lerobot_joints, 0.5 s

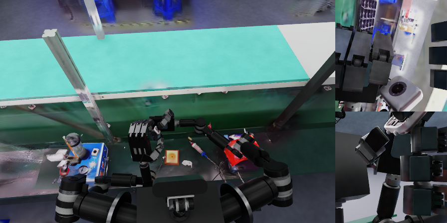R joints -51 73 49 -55 121 47 17, 381 74 378, -89 9 45, 21 -78 58, 5, tips -112 -72 125, -93 -92 120, -61 -98 114, -39 -116 107. L joints 63 80 -6 -86 112 100 -104, 362 75 407, 75 -43 -51, 65 63 42, 67, tips -111 58 136, -125 133 137, -100 153 136, -76 172 128. Camera -154 39 1380, 55 -3 -84, -8 -100 -1
{"right_j1.pos": -51.0, "right_j2.pos": 72.8, "right_j3.pos": 49.4, "right_j4.pos": -55.0, "right_j5.pos": 121.4, "right_j6.pos": 47.2, "right_j7.pos": 17.1, "right_grip.pos": 4, "right_thumb_x.pos": -112.1, "right_thumb_y.pos": -71.7, "right_thumb_z.pos": 125.2, "right_index_x.pos": -93.5, "right_index_y.pos": -91.7, "right_index_z.pos": 120.4, "right_middle_x.pos": -61.3, "right_middle_y.pos": -97.7, "right_middle_z.pos": 114.0, "right_ring_x.pos": -39.2, "right_ring_y.pos": -115.6, "right_ring_z.pos": 106.7, "left_j1.pos": 62.5, "left_j2.pos": 80.4, "left_j3.pos": -6.2, "left_j4.pos": -85.9, "left_j5.pos": 112.4, "left_j6.pos": 99.9, "left_j7.pos": -104.2, "left_grip.pos": 59, "left_thumb_x.pos": -110.6, "left_thumb_y.pos": 57.9, "left_thumb_z.pos": 136.1, "left_index_x.pos": -125.1, "left_index_y.pos": 133.3, "left_index_z.pos": 137.3, "left_middle_x.pos": -100.4, "left_middle_y.pos": 152.7, "left_middle_z.pos": 136.0, "left_ring_x.pos": -76.3, "left_ring_y.pos": 171.8, "left_ring_z.pos": 128.5}

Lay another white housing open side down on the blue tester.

{"right_j1.pos": -50.9, "right_j2.pos": 72.9, "right_j3.pos": 49.4, "right_j4.pos": -54.7, "right_j5.pos": 121.4, "right_j6.pos": 47.5, "right_j7.pos": 16.5, "right_grip.pos": 3, "right_thumb_x.pos": -112.0, "right_thumb_y.pos": -71.6, "right_thumb_z.pos": 125.3, "right_index_x.pos": -93.5, "right_index_y.pos": -91.7, "right_index_z.pos": 120.4, "right_middle_x.pos": -61.2, "right_middle_y.pos": -97.6, "right_middle_z.pos": 114.0, "right_ring_x.pos": -39.2, "right_ring_y.pos": -115.6, "right_ring_z.pos": 106.7, "left_j1.pos": 61.9, "left_j2.pos": 81.3, "left_j3.pos": -6.3, "left_j4.pos": -80.2, "left_j5.pos": 110.7, "left_j6.pos": 101.6, "left_j7.pos": -108.6, "left_grip.pos": 38, "left_thumb_x.pos": -110.5, "left_thumb_y.pos": 62.9, "left_thumb_z.pos": 132.9, "left_index_x.pos": -111.3, "left_index_y.pos": 116.3, "left_index_z.pos": 133.3, "left_middle_x.pos": -84.5, "left_middle_y.pos": 132.0, "left_middle_z.pos": 132.6, "left_ring_x.pos": -61.7, "left_ring_y.pos": 151.2, "left_ring_z.pos": 125.4}
